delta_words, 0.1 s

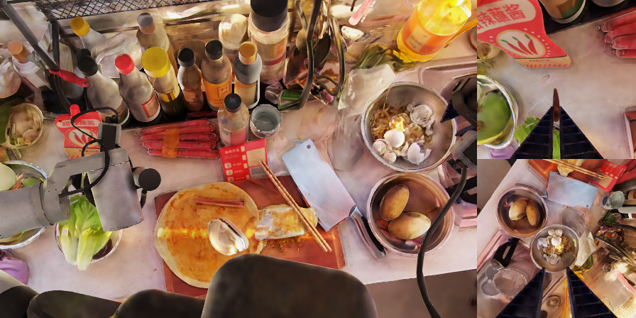R 352 773 227, -19 98 -1, -75 -14 65, 32. L -286 1008 184, -32 91 26, 94 34 -3, 10. Camera 1096, 0 98 22, 100 0 0

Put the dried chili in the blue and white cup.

R right 0 open 1 L right 8 up 8 near 1 tipnear 1 cw 6 tipleft 3 close 2
